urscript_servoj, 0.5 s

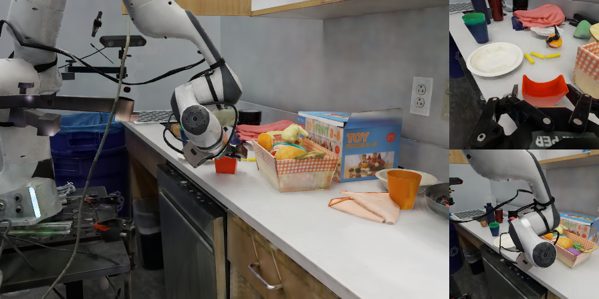R joints -32 21 20 -136 95 132 26, 554 48 50, 51 71 -49, 81 -58 0, 88. Camera 90 -1118 372, 36 91 -23, 93 -37 0
servoj([-0.5620, 0.3721, 0.3557, -2.3714, 1.6605, 2.3101, 0.4512])
rq_move(0)

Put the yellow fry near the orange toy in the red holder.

servoj([-0.5763, 0.2767, 0.3428, -2.4137, 1.6116, 2.2752, 0.5184])
rq_move(1)
